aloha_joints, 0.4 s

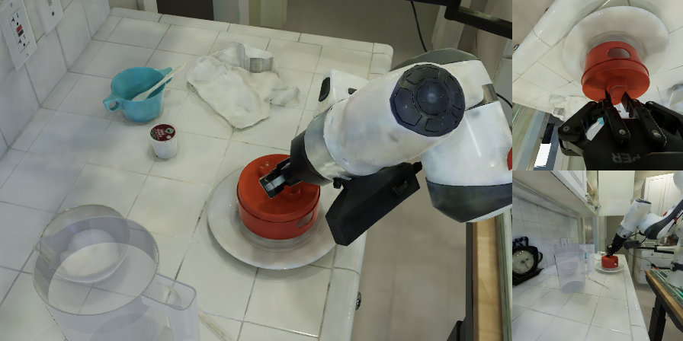R joints -43 -28 53 -163 -28 169 75, 452 5 103, 45 -38 -81, 61 79 -3, 26. Camera 370 564 732, 14 -66 -74, -98 -20 0
[-0.758, -0.494, 0.925, -2.852, -0.488, 2.947, 1.303, 0.29]

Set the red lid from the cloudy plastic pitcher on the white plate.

[-0.781, -0.498, 0.927, -2.875, -0.530, 3.003, 1.347, 0.00]
